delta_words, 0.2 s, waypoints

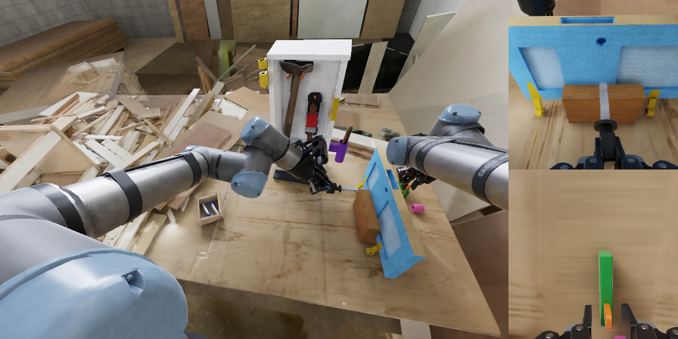R 507 673 472, 0 100 0, 99 0 -15, 31. L 181 534 389, 70 70 -10, -14 0 -99, 13. Camera 734, -8 74 67, 99 10 0

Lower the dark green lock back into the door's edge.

R tipaway 0 close 30 L right 0 close 13
